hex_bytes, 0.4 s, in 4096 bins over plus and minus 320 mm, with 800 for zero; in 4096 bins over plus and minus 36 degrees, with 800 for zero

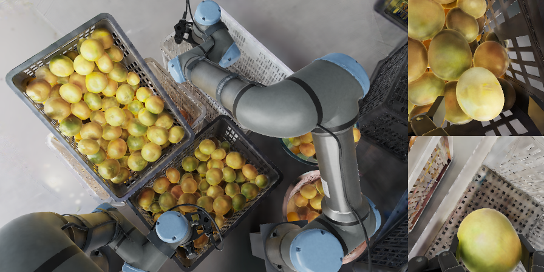R 34 1000 657, -8 98 16, 24 -13 96, 63. L 8 1050 -26, 14 98 -10, 37 -15 -92, 88. Camera 1332, 6 95 30, 100 -6 0

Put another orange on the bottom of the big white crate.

58E869AD4A126E18CDBAC800800800800800800000
